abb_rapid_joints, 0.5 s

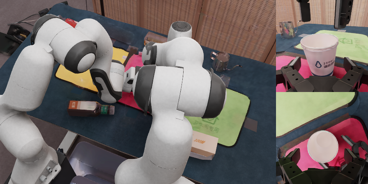R joints 2 13 11 -128 -4 141 87, 529 -134 122, -1 0 -100, -89 45 0, 85. L joints -24 37 4 -127 -127 111 121, 513 -106 49, 33 -92 -23, -94 -34 -1, 85. Camera -244 -294 1226, 50 21 -84, 39 -92 0
T_ROB_R: MoveAbsJ [1.6,13.2,11.0,-128.5,-4.2,140.9,87.3], vmax, fine, tool0;
T_ROB_R: g_MoveTo 84.9;
T_ROB_L: MoveAbsJ [-24.2,37.3,4.4,-127.0,-126.8,111.3,120.9], vmax, fine, tool0;
T_ROB_L: g_MoveTo 84.9;

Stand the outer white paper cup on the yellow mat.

T_ROB_R: MoveAbsJ [1.9,15.9,10.9,-127.1,-4.9,142.6,88.4], vmax, fine, tool0;
T_ROB_L: MoveAbsJ [-26.0,39.0,3.1,-122.6,-128.2,115.9,118.8], vmax, fine, tool0;
